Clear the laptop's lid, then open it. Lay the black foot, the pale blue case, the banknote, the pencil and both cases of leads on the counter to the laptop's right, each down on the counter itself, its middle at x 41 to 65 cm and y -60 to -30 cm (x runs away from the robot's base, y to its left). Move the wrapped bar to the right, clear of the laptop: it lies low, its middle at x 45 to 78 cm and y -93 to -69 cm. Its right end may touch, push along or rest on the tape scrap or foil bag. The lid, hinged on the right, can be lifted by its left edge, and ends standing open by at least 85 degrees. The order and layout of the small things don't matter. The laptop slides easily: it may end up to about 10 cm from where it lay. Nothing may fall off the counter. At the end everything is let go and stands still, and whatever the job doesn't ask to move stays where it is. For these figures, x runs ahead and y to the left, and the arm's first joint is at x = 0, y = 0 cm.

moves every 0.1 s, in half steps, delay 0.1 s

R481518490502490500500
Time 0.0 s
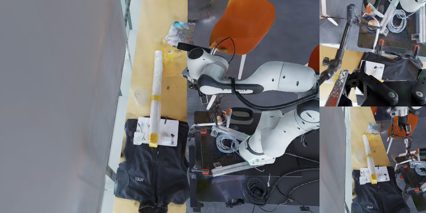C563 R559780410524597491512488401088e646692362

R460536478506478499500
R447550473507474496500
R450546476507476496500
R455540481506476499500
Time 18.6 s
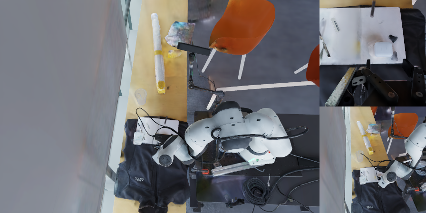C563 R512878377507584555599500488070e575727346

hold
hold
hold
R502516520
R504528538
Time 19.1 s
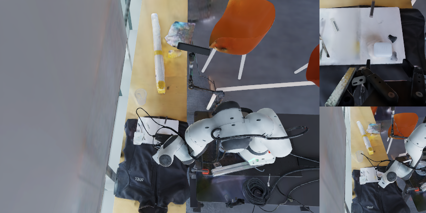C563 R513878378507583555599499488070e575728346

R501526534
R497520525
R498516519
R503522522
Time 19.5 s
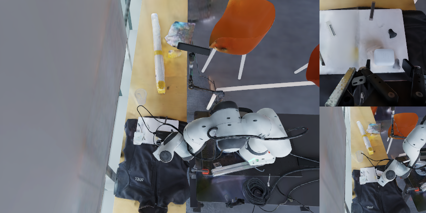C563 R513883384507584554599499488070e573730348

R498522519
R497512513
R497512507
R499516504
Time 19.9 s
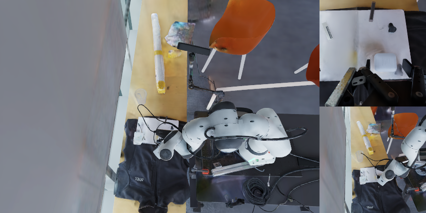C563 R514886387507584554599499488070e571733349

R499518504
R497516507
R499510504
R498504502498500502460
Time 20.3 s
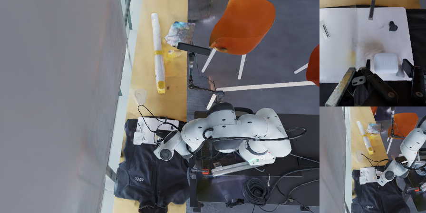C563 R514889388507584554599499488070e570735349

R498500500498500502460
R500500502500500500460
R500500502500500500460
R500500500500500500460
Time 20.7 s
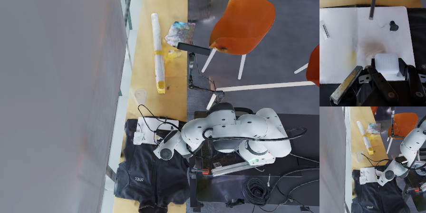C563 R514889388507584554599500488051e570735349

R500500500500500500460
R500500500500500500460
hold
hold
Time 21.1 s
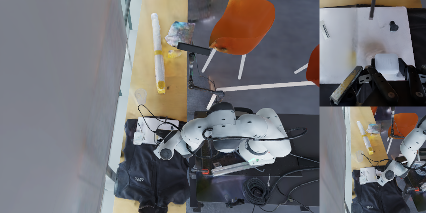C563 R514889388507584554599500488051e571733349

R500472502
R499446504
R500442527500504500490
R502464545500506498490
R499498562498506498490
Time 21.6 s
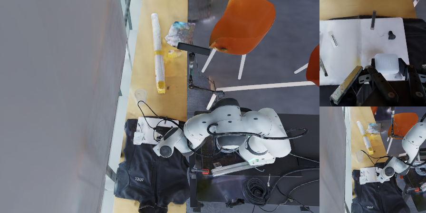C563 R513879393508584554599500486051e573729352

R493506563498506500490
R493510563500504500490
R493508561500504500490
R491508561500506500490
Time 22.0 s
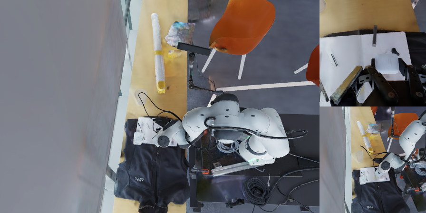C563 R512880406510584554598500482051e572731358

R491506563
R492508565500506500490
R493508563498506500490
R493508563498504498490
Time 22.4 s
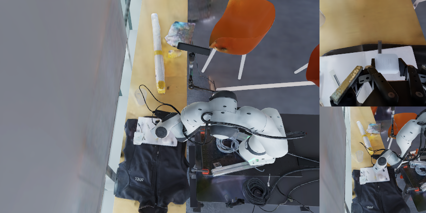C563 R511881418512584554597500478051e570733364

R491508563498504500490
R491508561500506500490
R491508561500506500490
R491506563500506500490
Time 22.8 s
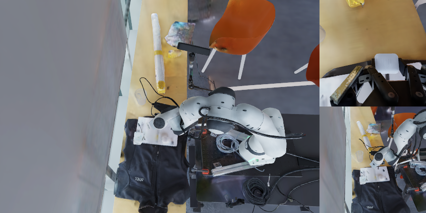C563 R510883433515584553596500473051e569738371

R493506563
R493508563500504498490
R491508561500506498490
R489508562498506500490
